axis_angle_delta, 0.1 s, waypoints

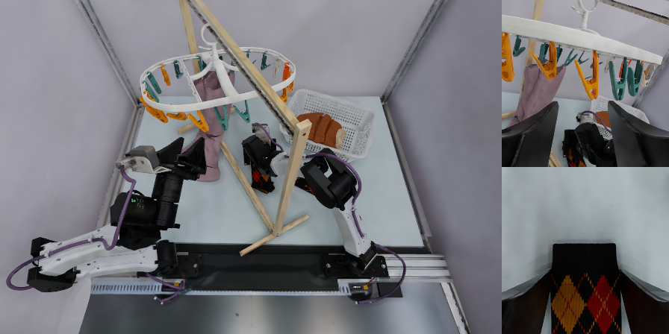R 438 5 19, 79 5 -61, 6 -100 0, 74. L 192 174 450, 94 -15 32, -26 -90 34, 55. Camera -185 19 967, 51 2 -86, 1 -100 -2

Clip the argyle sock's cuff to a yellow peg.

right position: 0.1 0.0 3.1; rotation: -0.39 0.91 0.12 0.4; gripper: 3.3
left position: 0.0 0.0 0.0; rotation: -0.64 -0.76 -0.14 0.4; gripper: 5.5
